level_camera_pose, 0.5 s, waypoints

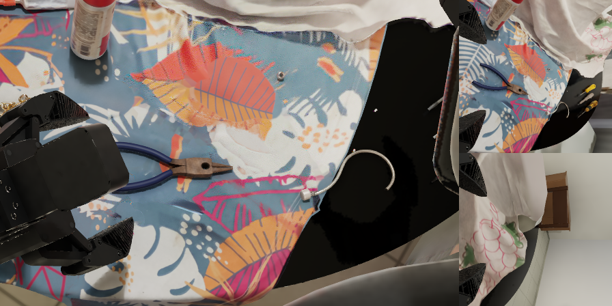R 386 648 528, -23 25 94, 97 1 24, 92. L 57 778 335, 57 64 53, 46 28 -84, 92. Camera 852, 19 89 41, 98 -21 0
R596662382477525594597501524092 L514695334557564553546528416092

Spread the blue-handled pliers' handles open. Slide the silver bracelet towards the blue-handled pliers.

L513696336555567550543528414092
